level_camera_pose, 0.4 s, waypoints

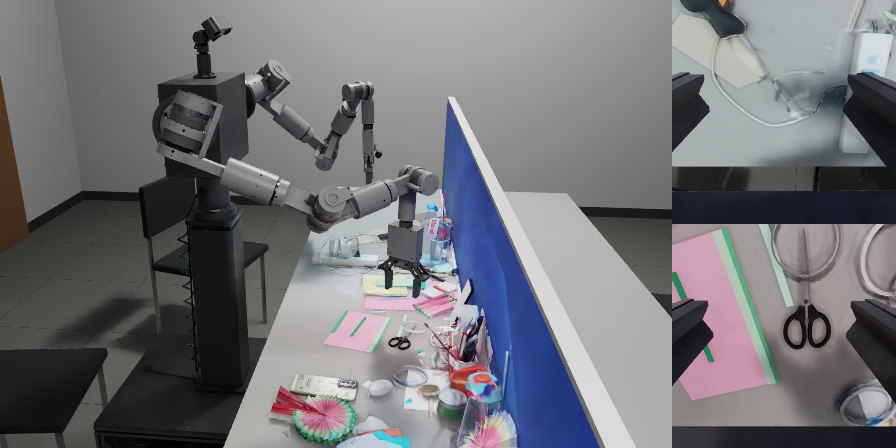R 189 785 1583, -1 100 0, 82 1 -57, 74. L 127 648 2245, 4 100 -1, -9 -1 -100, 74. Camera 917, 0 34 94, 100 0 0
R547696646499600500582501443074 L532662811504600499491499400074

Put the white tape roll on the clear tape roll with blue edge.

R553709655499600500586501450074
